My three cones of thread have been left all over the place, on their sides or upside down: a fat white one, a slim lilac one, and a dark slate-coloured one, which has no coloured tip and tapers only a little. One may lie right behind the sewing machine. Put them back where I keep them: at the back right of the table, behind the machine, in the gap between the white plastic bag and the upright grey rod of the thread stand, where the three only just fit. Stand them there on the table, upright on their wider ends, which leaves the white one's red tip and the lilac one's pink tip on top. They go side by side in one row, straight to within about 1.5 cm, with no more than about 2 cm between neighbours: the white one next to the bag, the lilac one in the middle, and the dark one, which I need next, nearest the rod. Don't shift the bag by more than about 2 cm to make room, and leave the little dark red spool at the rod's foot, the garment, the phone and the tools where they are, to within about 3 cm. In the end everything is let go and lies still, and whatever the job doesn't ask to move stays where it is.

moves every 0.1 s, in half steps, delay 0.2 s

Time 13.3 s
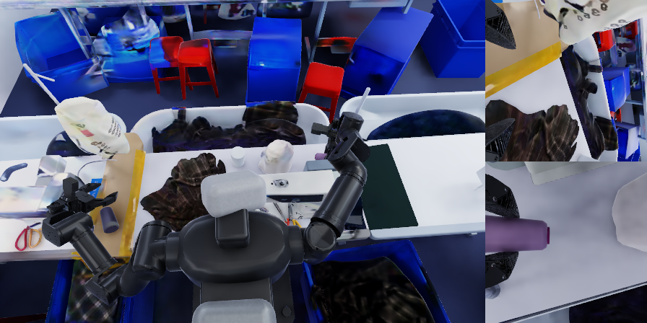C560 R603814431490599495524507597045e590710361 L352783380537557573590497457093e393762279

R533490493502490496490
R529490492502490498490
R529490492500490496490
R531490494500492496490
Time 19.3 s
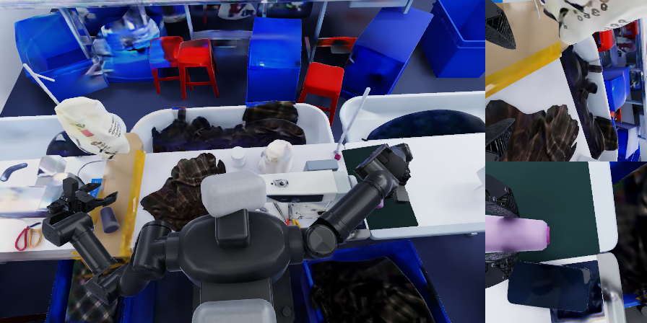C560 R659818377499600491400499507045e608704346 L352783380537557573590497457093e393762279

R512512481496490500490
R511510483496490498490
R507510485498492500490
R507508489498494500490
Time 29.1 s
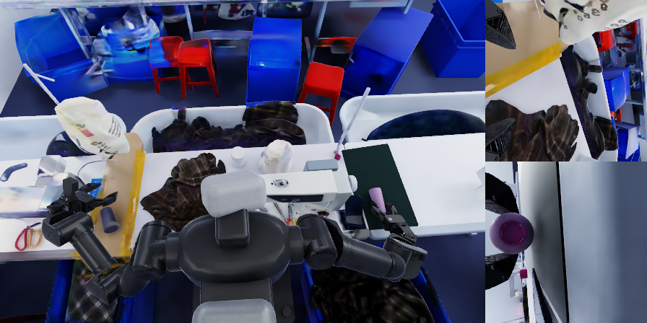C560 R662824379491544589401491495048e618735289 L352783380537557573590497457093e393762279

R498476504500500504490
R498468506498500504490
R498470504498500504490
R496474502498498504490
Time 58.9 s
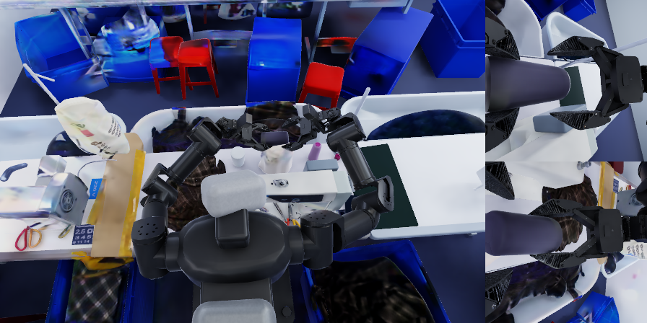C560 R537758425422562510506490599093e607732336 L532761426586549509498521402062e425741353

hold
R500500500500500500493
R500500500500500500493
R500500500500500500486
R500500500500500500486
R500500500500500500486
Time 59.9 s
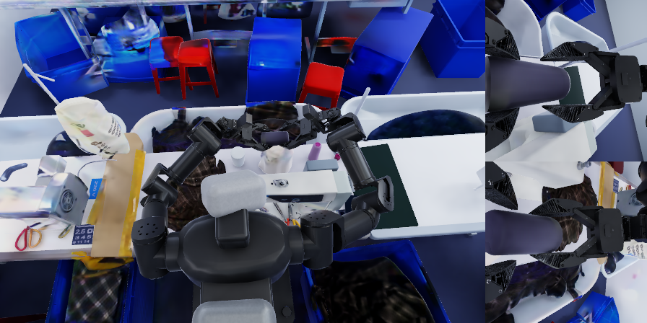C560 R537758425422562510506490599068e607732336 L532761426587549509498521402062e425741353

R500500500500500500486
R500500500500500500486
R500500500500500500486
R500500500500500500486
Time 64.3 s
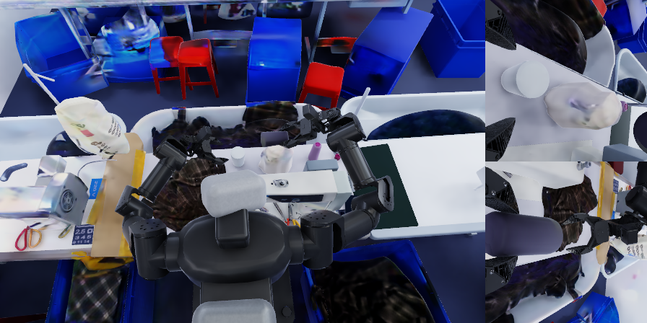C560 R537758425422562510505490599056e607732336 L479799433573563526532501405091e402749337

L514518505
L510516505500498500500
L508514505
L508512501
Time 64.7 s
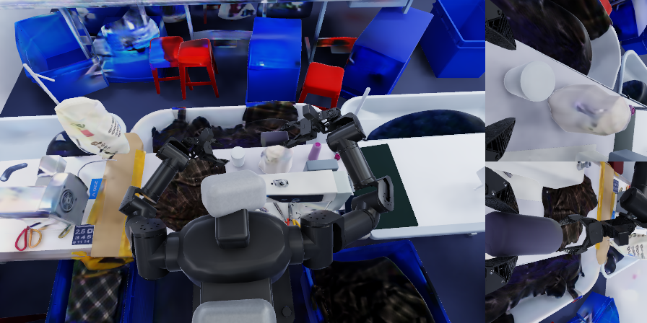C560 R537758425422562510505490599056e607732336 L480803435573563527534501406091e404750338

L506512502
L508512503498498500500
L508512503
L506506500
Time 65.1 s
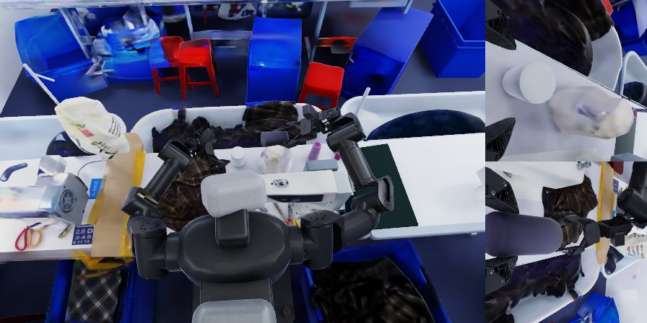C560 R537758425422562510505490599056e607732336 L481805435573563527534501406091e406750338

hold
hold
hold
hold
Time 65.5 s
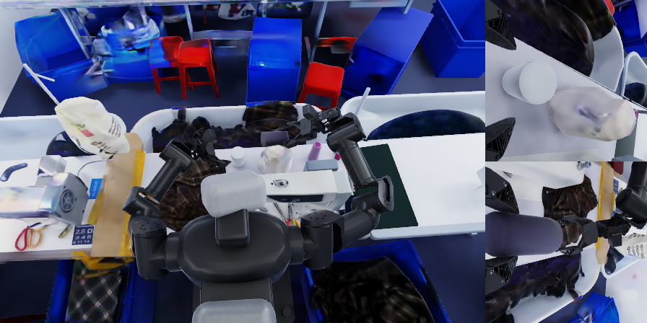C560 R537758425422562510505490599056e607731337 L482806435572564527535500406091e407750338

R512502505500498496490
R523504508500498494490
R525504510501498492490
R516504505500498494490
R515502507500498494490
R523506508501496492490
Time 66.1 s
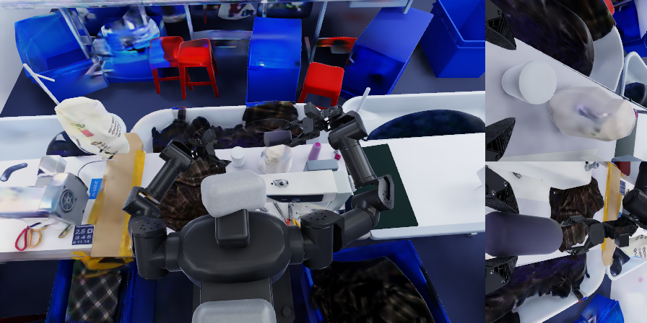C560 R542759427425566509503490599056e607730338 L482806435572564527535500406091e407750338

R527506510501498492490
R525506510501498492490
R525506508501496492490
R517504507
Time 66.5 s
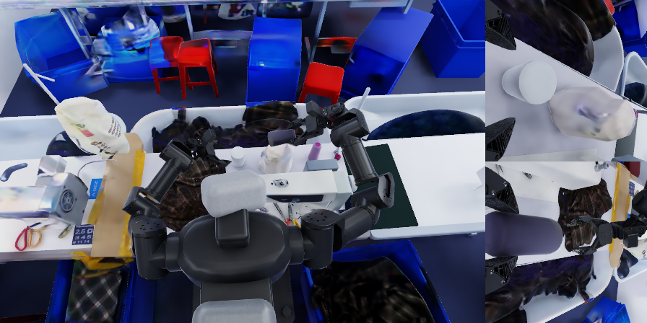C560 R547760428429570508501489599056e606729339 L482806435572564527535500406091e407750338

R517504507500498494490
R521506508501498492490e503478508
R525504510501498492490e503476508
R529506510501498490490
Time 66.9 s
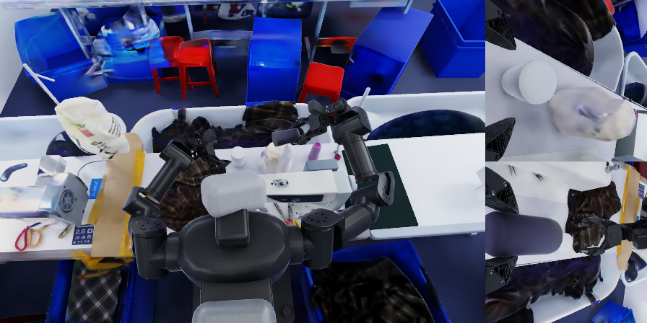C560 R551761430432573507498489599056e606727341 L482806435572564527535500406091e407750338

R527506510501496490490
R525506510501496490490
R515504507500498494490
R516504505500498494490
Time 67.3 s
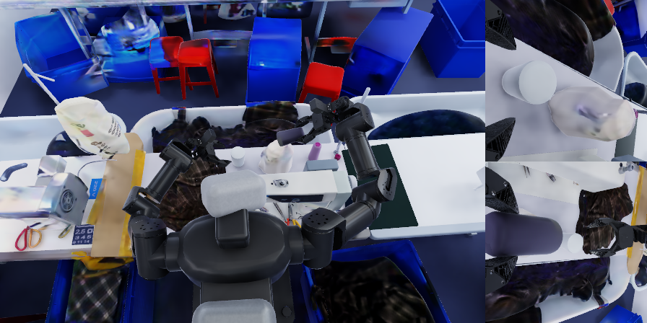C560 R558762432438578506495488599056e606723343 L482806435572564527535500406091e407750338

R521506508501498492490e501478508
R525506510501498490490e501474510
R531506510499498490490
R529506510499498490490
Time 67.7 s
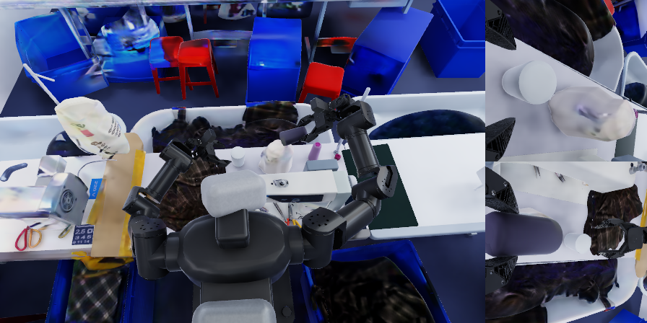C560 R562763433442581506493488599056e605721345 L482806435572564527535500406091e407750338

R525506510501498490490
R515504507500498494490
R515504507500498494490
R521506510501496490490e497478510
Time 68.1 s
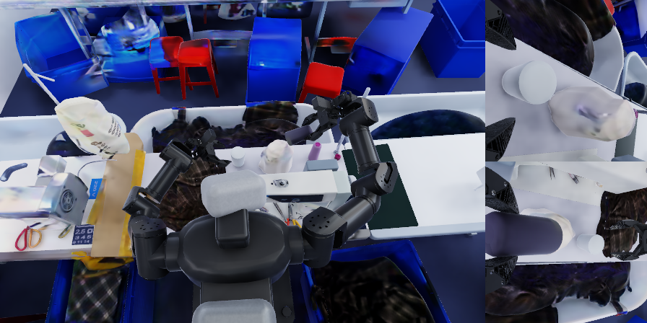C560 R567764435447585505491488599056e604718347 L482806435572564527535500406091e407750338

R525506510501496488490e497474512
R531506510501498488490
R529506510501498490490
R525508510501498490490
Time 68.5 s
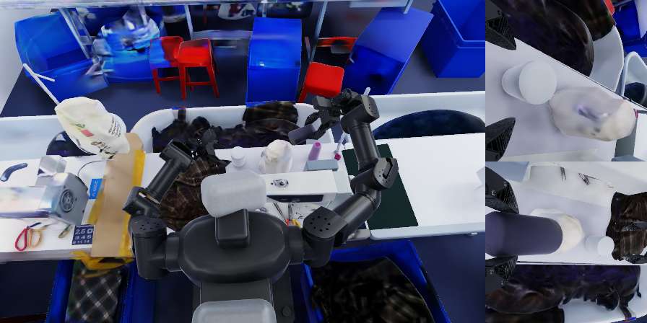C560 R572765437453588505487488598056e603715349 L482806435572564527535500406091e407750338

R515504507501498492490
R515504507501498492490
R521506510501498490490
R525508510499498488490e491476513
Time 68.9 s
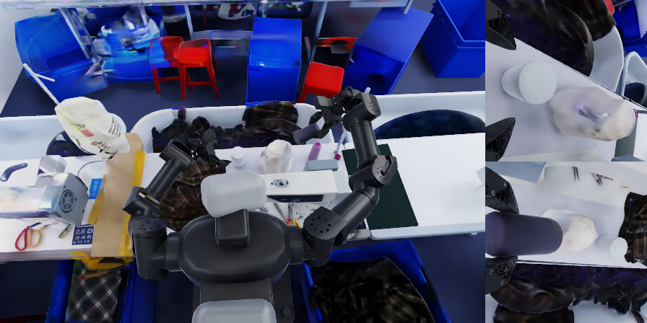C560 R576766439458591504485488598056e602714351 L482806435572564527535500406091e407750338

R525508512501496486490e489474513
R529506512501496484490
R523506510501498488490
R523508510501498488490
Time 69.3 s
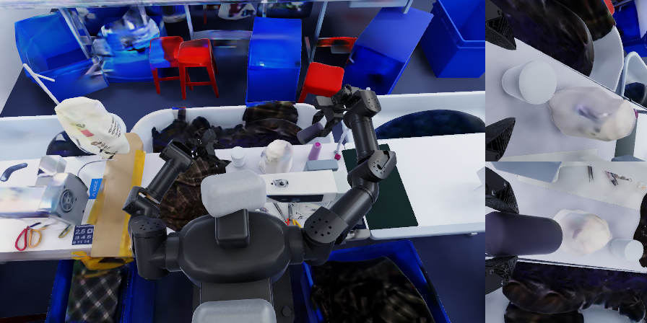C560 R583767441468595504481489598056e599710354 L482806435572564527535500406091e407750338

R525508510501496486490
R525508510501496486490
R525508510501498486490
R525508510501498486490
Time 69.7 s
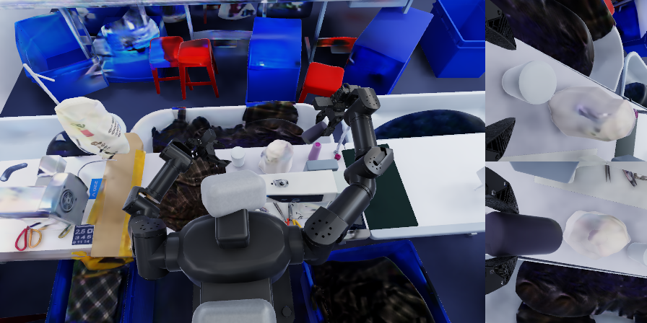C560 R588769443477597504478491597056e596709356 L482806435572564527535500406091e407750338

R525508510503496484490
R525508510503494484490
R525508508501494484490e491482507
R525508510501496484490e491482507
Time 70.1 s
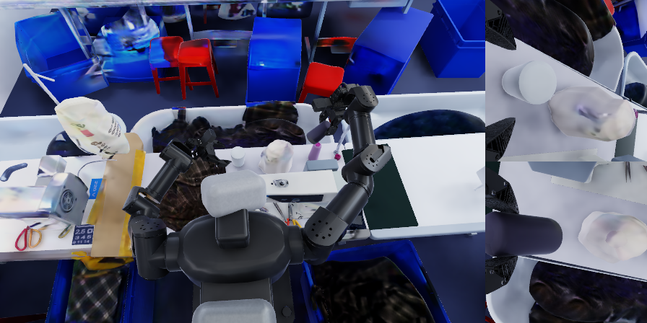C560 R593770445487599505475491597056e595707358 L482806435572564527535500406091e407750338

R524506506501496484490
R522508504501496486490
R524508504501494482490
R528508506504494480490
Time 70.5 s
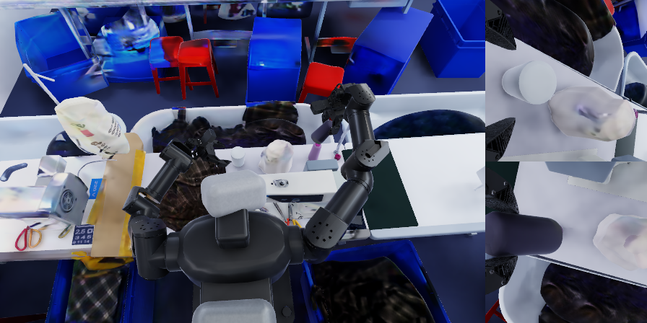C560 R598772447498600506471493595056e593705359 L482806435572564527535500406091e407750338

R522508506503494484490
R526510504501494482490
R528512504502492480490
R524514504504492480490
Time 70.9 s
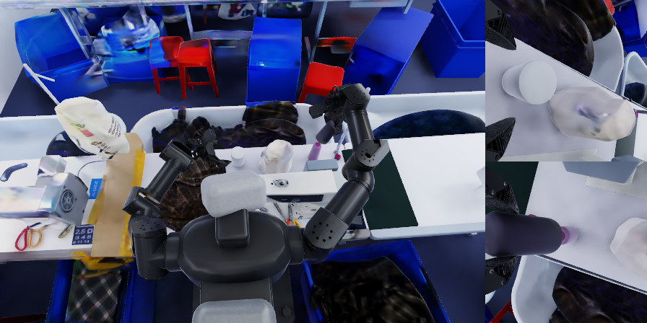C560 R604774448512599509466496594056e594705358 L482806435572564527535500406091e407750338

R520512502503494484490
R516518499501494486490
R516522501501494486490
R514524499503494488490
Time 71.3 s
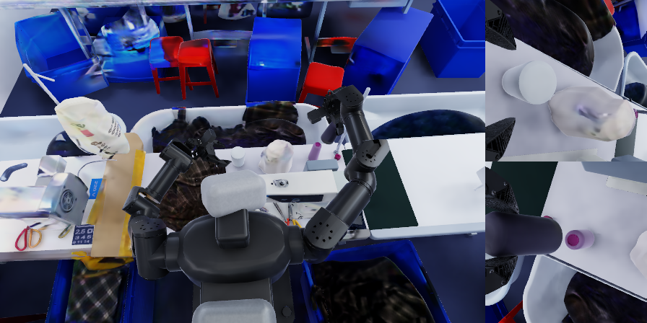C560 R608775449522597512462498592056e595705357 L482806435572564527535500406091e407750338

R512522499503494490490
R512520499501494490490
R508518499501494490490
R506518498500496494490
